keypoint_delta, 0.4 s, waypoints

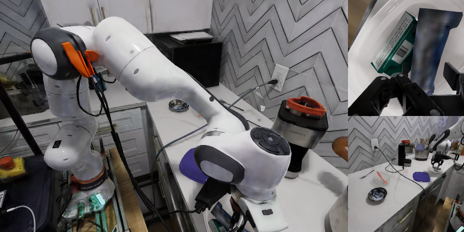R 173 557 226, 0 100 0, 60 0 80, 55. Camera 592, -1 57 82, 100 2 0

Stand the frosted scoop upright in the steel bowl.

R501455509489499491505500511
